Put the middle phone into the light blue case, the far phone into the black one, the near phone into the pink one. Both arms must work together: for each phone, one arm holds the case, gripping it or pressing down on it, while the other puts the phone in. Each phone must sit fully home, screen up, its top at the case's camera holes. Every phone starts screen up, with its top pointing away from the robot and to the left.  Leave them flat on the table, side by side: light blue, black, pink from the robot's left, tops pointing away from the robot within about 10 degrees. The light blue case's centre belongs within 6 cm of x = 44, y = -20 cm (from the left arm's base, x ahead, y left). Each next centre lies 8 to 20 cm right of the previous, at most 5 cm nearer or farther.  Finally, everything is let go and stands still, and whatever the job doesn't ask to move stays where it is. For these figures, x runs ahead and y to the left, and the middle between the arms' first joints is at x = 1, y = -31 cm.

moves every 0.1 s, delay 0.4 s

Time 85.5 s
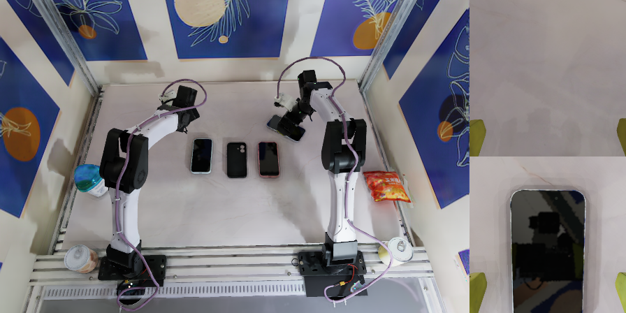C560 R548730423473593524557495582092 L441721425472574562586491550092

R501510501499500499500
R501511502
R501511502
R501509502
R500507503503501499500
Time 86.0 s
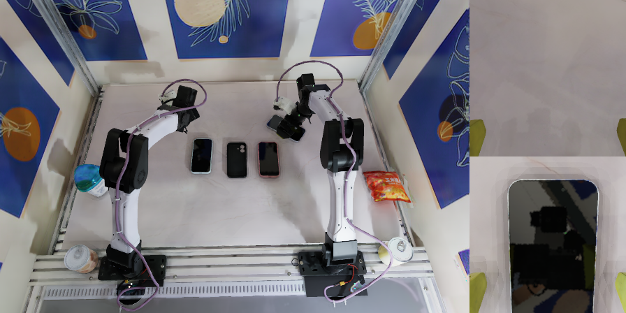C560 R548734422473594521557498582092 L441721425472574562586491550092

R500506504503501499500
R501506503
R500503503
R500504502
R501504502
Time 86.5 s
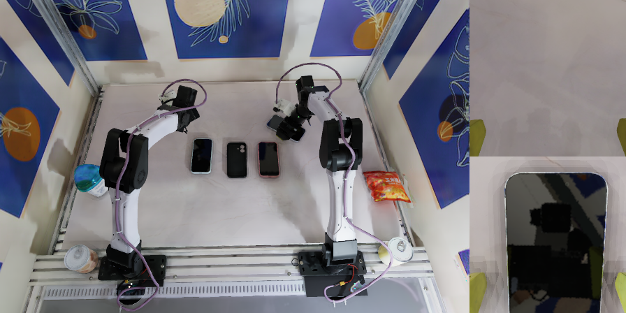C560 R548737422473594519557499582092 L441721425472574562586491550092

R501504502
R501502501
hold
hold
R501499502501501499463
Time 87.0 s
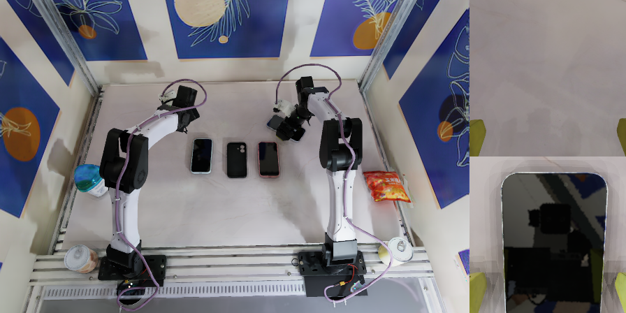C560 R548738422473594520557499582092 L441721425472574562586491550092

R501497502502501499463
R501497501502501499480
R501497501501501499485
R501498501501501499485
R501498501501501499485
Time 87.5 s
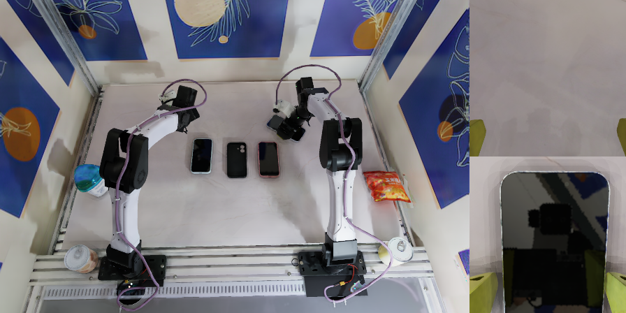C560 R548738423473594520557499582071 L441721425472574562586491550092

R501498501
R501498501
R501498501
R502498501
R502488501502501499490 L511501490500503500500
R502479501504501499490 L523501480501506500500
R501470501505500499490 L530501471501508500500
R501470501505500500490 L527492477503507500500
R501460502507500500490 L528477482507507498500
R500451502509500501490 L527470483509506498500
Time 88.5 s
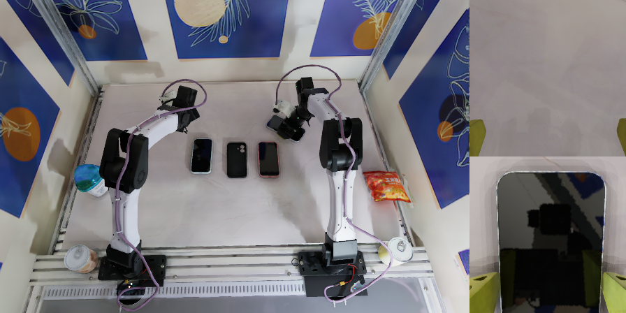C560 R548738423473594521557498582071 L441723424472574561587492549092

R499446503510500501490 L525474480508506498500
R500446503510503501490 L528478477507507499500
R501450501509507502490 L532481474507508499500
R502459499507508502490 L526482478506506499500
R503467499506512503490 L526481477506506499500
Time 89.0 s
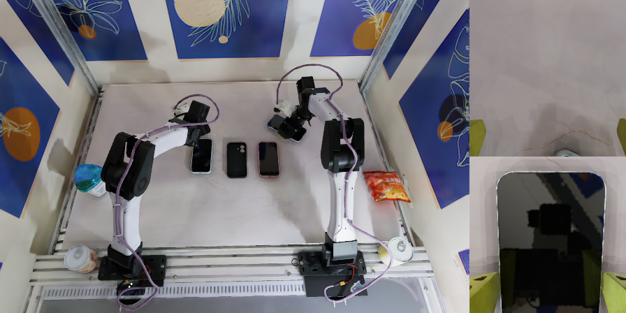C560 R549733422474594524557495582071 L453726413478575563592494539092

R504471500506517503490 L527480477507505498500
R504473501507517503490 L522481479507504498500
R505471502508519503490 L526481477507505498500
R504470504509521503490 L527481476507505498500
R502469506509519503490 L522482479506504498500
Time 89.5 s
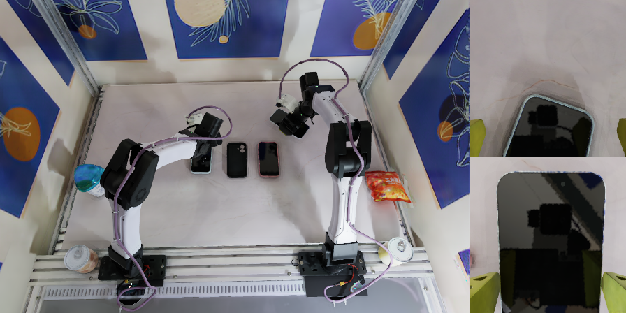C560 R550728419476593528566495575071 L465727403485574566596494528092

R502470506509520504490 L525482476506505498500
R501471506509521504490 L525482476506505497500
R500472505509518503490 L521483478506504498500
R500471505509519503490 L525483476505505497500
R500471505510521503490 L526483475506505497500
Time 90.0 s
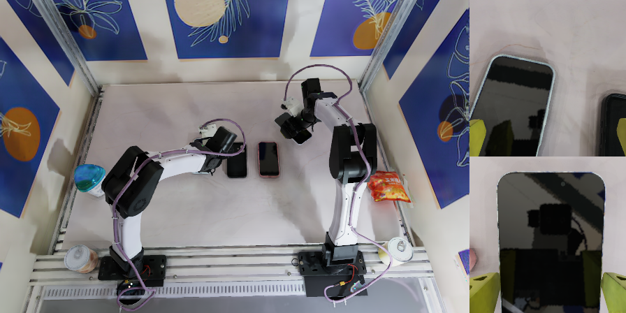C560 R553728415482593532581496558071 L477726393492572569598494517092

R500471505510519503490 L521484478505504497500
R501472504509521503490 L523485476505505498500
R502472504510524503490 L524486476505505498500
R501472506510519503490 L517486482505503498500
R501474505509520503490 L514492485504502498500
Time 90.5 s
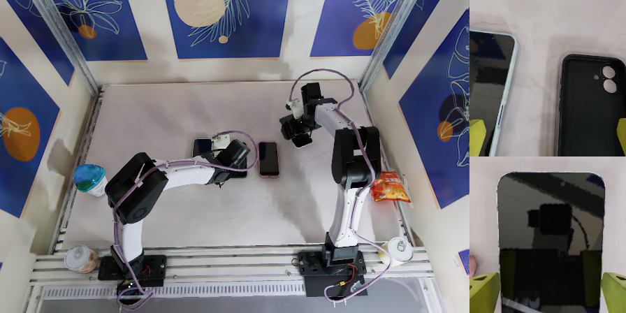C560 R555728411488593535593498537071 L489727383499570571600495507092

R502475506509521503490 L509497488503501499500
R502485505507520502490 L504503492501500501500
R501493505505517501490 L500510495
R500499508504511500490 L498512496
R499503510504507499490 L497512497500498503500
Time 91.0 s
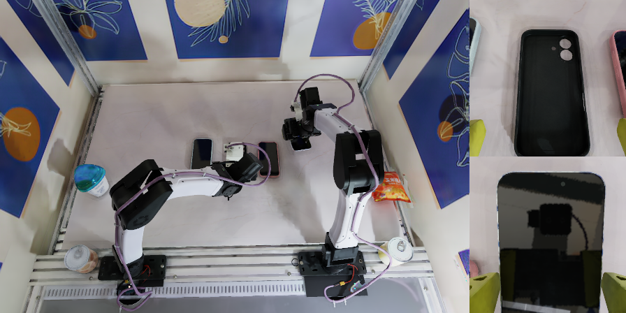C560 R556728408495593537599500513071 L498725376505568573600494499092

R498506510503503499490 L496509497500498503500
R497511509501502498490 L496506497
R497512508 L496504498
R497509508 L496503498
R497504509502500498490 L497503498
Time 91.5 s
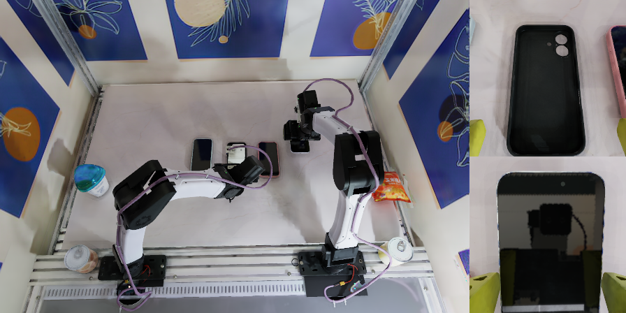C560 R557731408499593537600501500071 L499728375505568573600495498092

R497503509 L497504498
R497504509 L497504498
R497505509502500498490 L497503498
R497504509 L497502498
R497502508 L498502498
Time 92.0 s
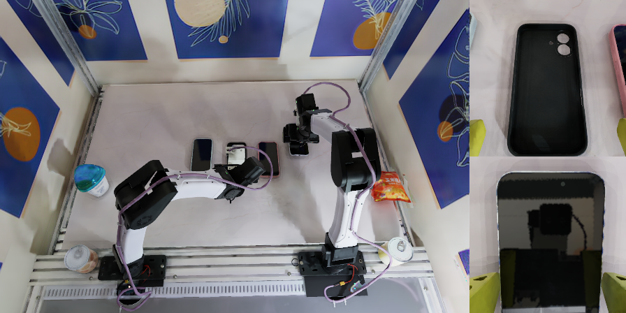C560 R557736407500594534600500499071 L499728375504568573600495499092

R497499508 L498502498
R497498508 L498502499
R497498508 L498502499
R497498507
R498497506
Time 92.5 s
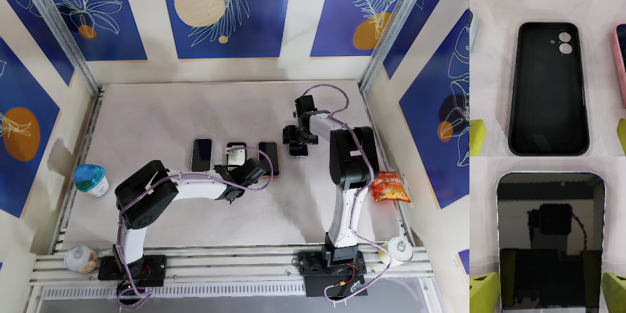C560 R557738407500594533600500499071 L498728375503568574600495500092

R498497506
R499497505
R499497505
R499497504
R499497503
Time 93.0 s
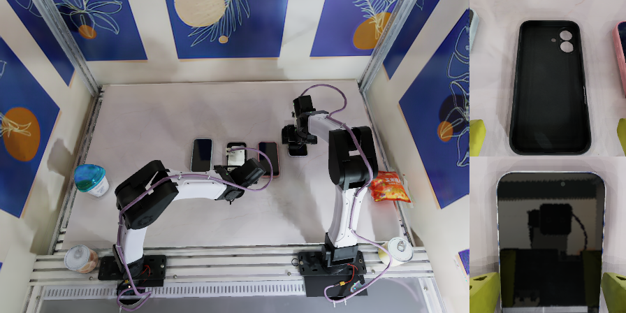C560 R557738408502594535600498499071 L498729374503568573600496500092

R499498502
R500498501
R500498501
R500498501
hold
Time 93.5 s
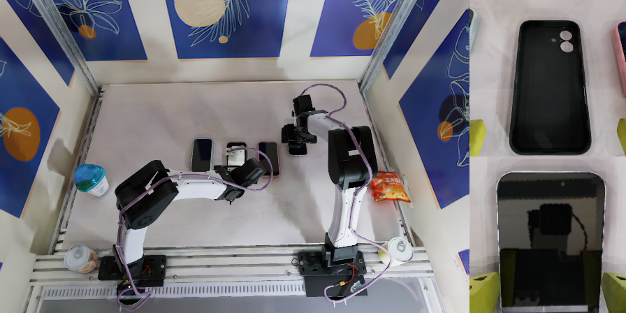C560 R557738409502593536600499499071 L498729374503568573600496500092

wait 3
R500502499
R500505499498500500490
R500505499498500500522
R500504499499500500522
R500498497499500500517
R501494496500500500500
R501484495501500501500
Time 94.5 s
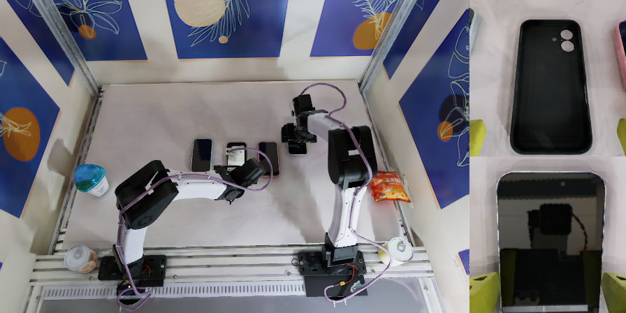C560 R556738410502593536600499499075 L498729374503568573600496500092

R501474495503500501500
R501463496505500501500
R501453497506500502500
R501457501501500501500
R501467505495500501500
R502483506488500500500
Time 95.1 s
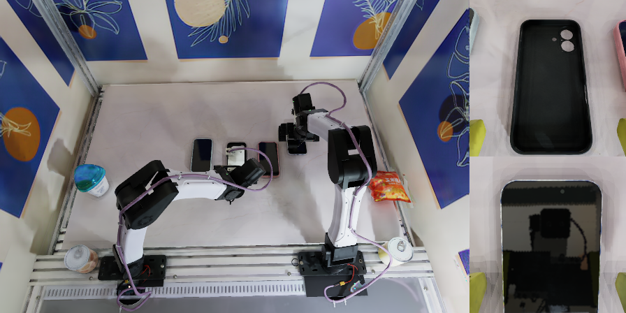C560 R556735411501592539600499499092 L498729374503568573600496500092

R504504502481500500500
R506528493475500499500
R507537484473500499500
R507532480476500499500
R507525478480500500500
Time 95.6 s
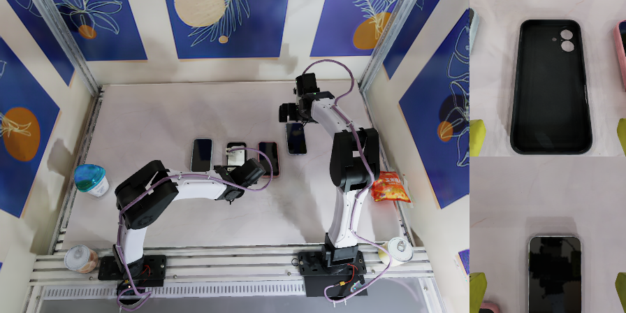C560 R554716423500588547600501499092 L498729374503568573600496500092

R507521478484500501500
R507522478486500501500
R507523480487500501500
R507523483487500501500
R506523484488500501500
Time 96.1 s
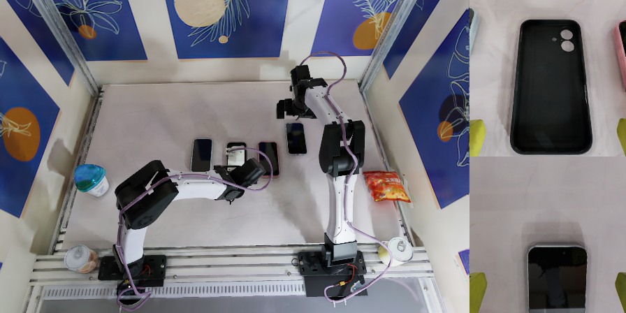C560 R554723425502595532600498499092 L498729374503568573600496500092

R506519484489500502500
R506516483490500502500
R506513483490500502500
R506512484491500501500
R506513484491500501500
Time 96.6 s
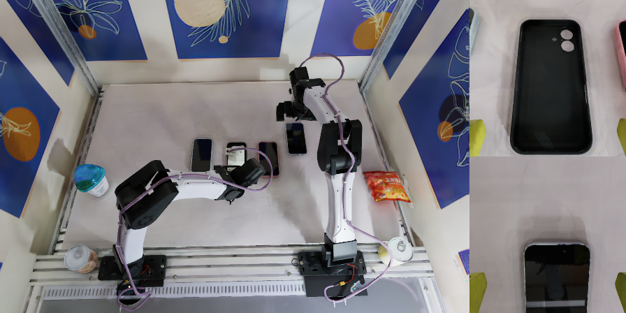C560 R554727424503596527600497499092 L498729374503568573600496500092

R506513483491500501500
R506512485492500501500
R504510488493500501500
R501508491495499501500
R499505494497499500500
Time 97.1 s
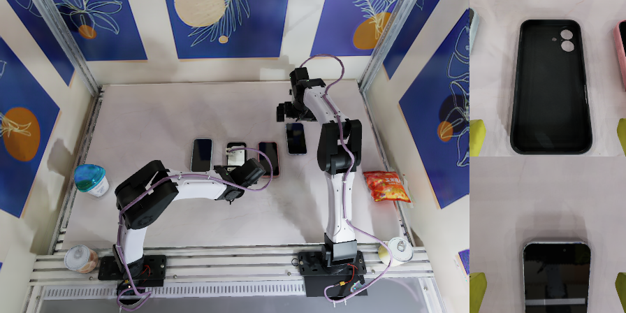C560 R555728423502597525600498498092 L498729374503568573600496500092

R499502497
hold
hold
R499506498499499500500 L501505499498501500500
R499511498498499500500 L502511498497501500500
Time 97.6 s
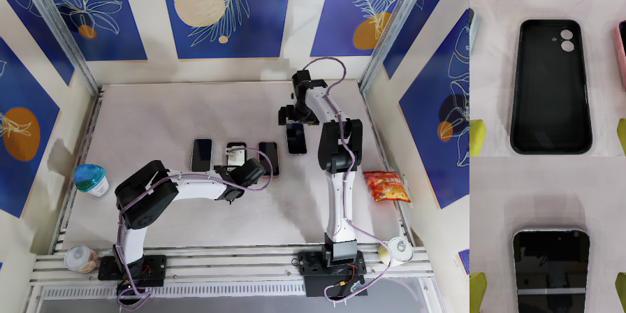C560 R556730421501598520600499498092 L498729374503568573600496500092

R499511498 L502511498497502500500
R500513499498500499500 L503514497497502501500
R500514498497500499500 L503514497497502501500
R500512499 L503512497497502500500
R500511500 L503512498
R500509502 L503512499498501500500
R500507502500500500500 L503512499
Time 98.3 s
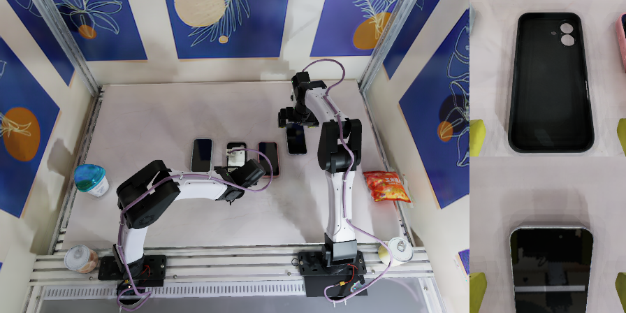C560 R556733420501599517600499499092 L498731374502570572600497499092

R501509501 L503512499500500501500
R500511501 L504509499501500501500
R499509502 L504506500
R499507503 L504502500
R499505504 L504499501
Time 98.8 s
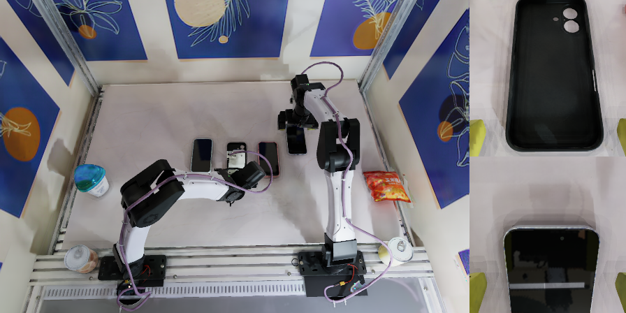C560 R556736419502599515600499499092 L497735373501571570600500499092

R499504504 L504499502
R499503504 L504499502
R499503504 L504499502
R499502504 L504499502
R500501503 L503498502
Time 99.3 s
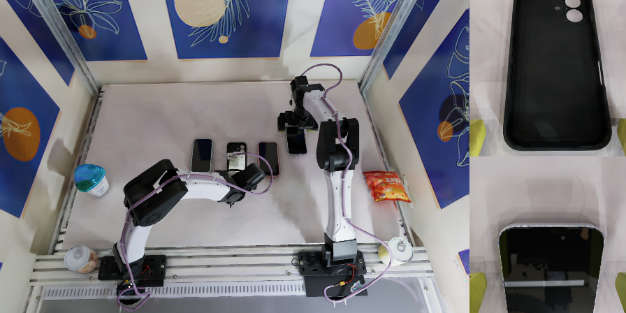C560 R556737418502599513600498499092 L497737372500572569600501498092

L502498503
L501498502
L500499502
hold
hold
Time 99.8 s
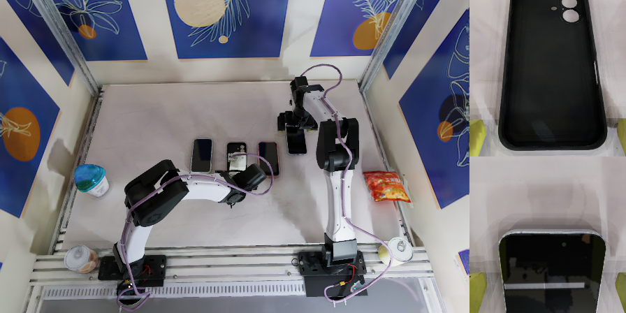C560 R556738419502599515600499499092 L498737372501571570600500498092

hold
hold
R500500500499500500463 L500499500500500500468
R500500500499500500463 L500499500500500500468
R500500500499500500480 L500499500500500500482
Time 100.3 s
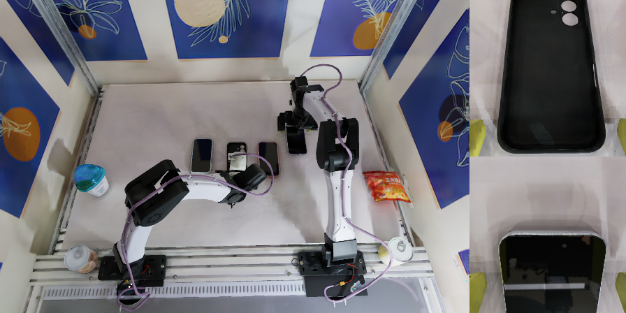C560 R556738419502599515600499499092 L498737373501571571600500499092

R500500500499500500485 L500500500500500500487
R499500500499500500485 L500500500500500500487
R499500500500500500485 L500500500500500500487
R500499500
hold
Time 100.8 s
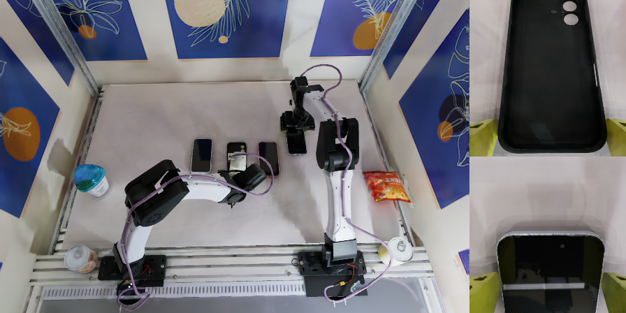C560 R556738419502599515600499499071 L498737373501571571600500499074

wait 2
R500486500502500501490
R500472500504500501490
R495461499507500501490
R491450498509500502490
R479446493510500503490
R467444489511500503490
R462450488510500504490
R456459487509501504490
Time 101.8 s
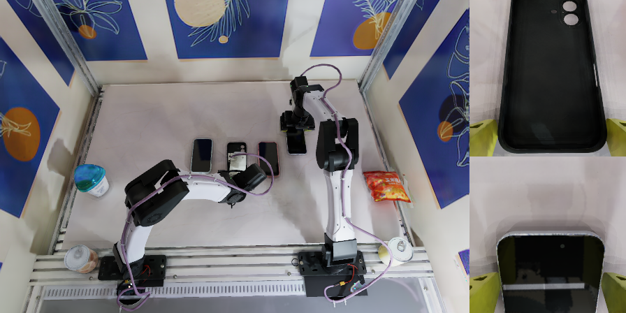C560 R556737419501599515600499499071 L498737373501571571600500499074

R457465487509502504490
R457467487510503504490
R467465494511503504490
R466462498513504505490
R464460499514504505490
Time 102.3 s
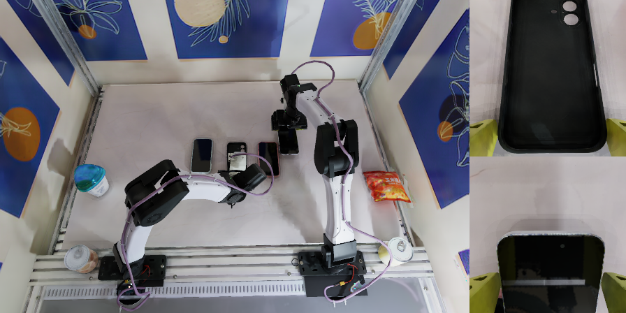C560 R543730413499598517600501502071 L498737373501571571600500499074

R459461496514504505490
R465462498513503505490
R465463499514503506490
R465463502516504507490
R461462501517504508490
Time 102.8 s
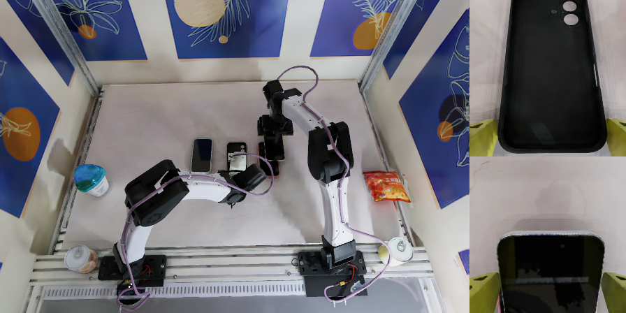C560 R529729407496598519600504502071 L498737373501571571600500499074

R465462504517503507490
R462461505518502508490
R465462507518503509490
R467462508519504509490
R473462509517504508490
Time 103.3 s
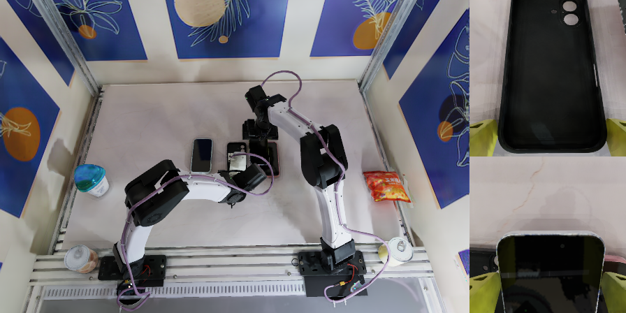C560 R515728403491597523600508505071 L498737373501571571600500499074

R477463507516504507490
R481464507515504507490
R484467506514504506490
R486466506514503506490
R488466506513503506490
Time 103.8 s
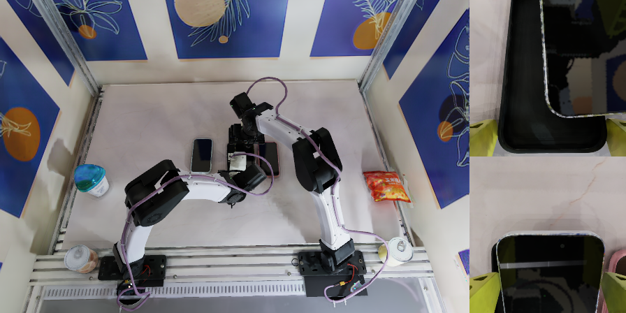C560 R504728401487595529599512506071 L498737373501571571600500499074

R491468504512503505490
R492470502510503504490
R491472500510503504490
R490475498509503504490
R490475498508503504490
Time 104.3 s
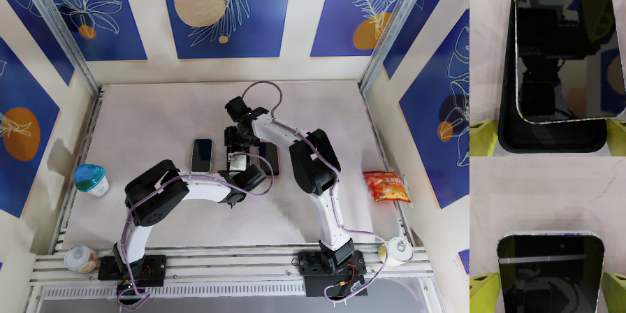C560 R501729400486594532599513506071 L498737373501571571600500499074

R490476498507502505490
R490476499507502505490
R490476499506502505490
R490476499506502505490
R490476498506502505490
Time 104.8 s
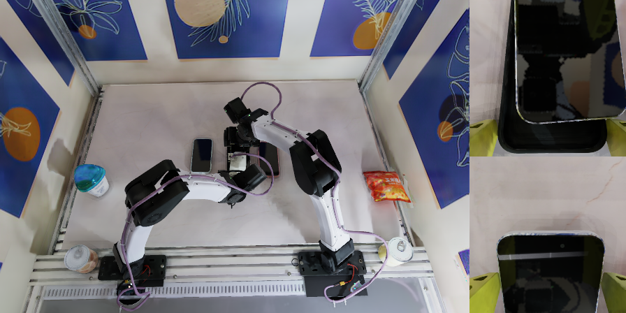C560 R501729400487593535599511506071 L498737373501571571600500499074

R491477499506502505490
R495480500505501504490
R499483506505501503490
R503489510504501502490
R503495509
R504499506
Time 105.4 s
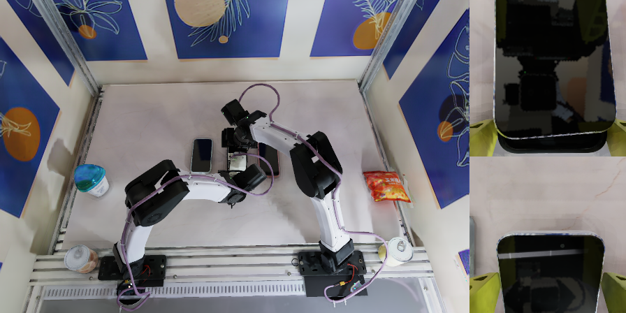C560 R498726397485592537599514505071 L498737373501571571600500499074

R503500505
R503500504
R503500503
R502501502
hold
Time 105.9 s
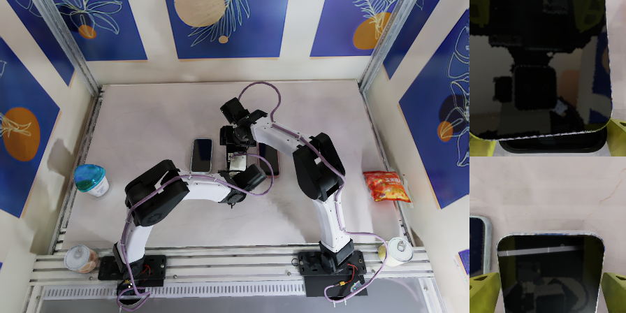C560 R497723398483590539599516505071 L498737373501571571600500499074

hold
hold
R499503503
R497506505501499499490
R497509506
R496511507
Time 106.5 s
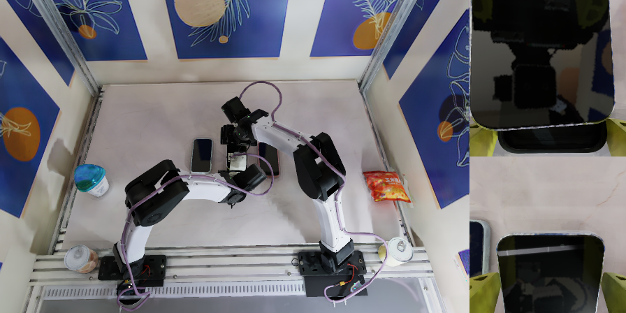C560 R498723399483590540599516505071 L498737373501571571600500499074

R498515505
R499518504
R501519503499500497490
R503521500498500495490
R505522499497501494490
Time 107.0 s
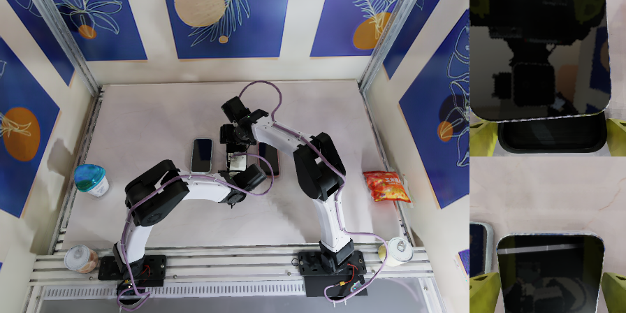C560 R497722400482589542598517506071 L498737373501571571600500499074

R506523497496501494490
R506524495494501494490
R506525492493501494490
R506527489491501495490
R506529485489501495490
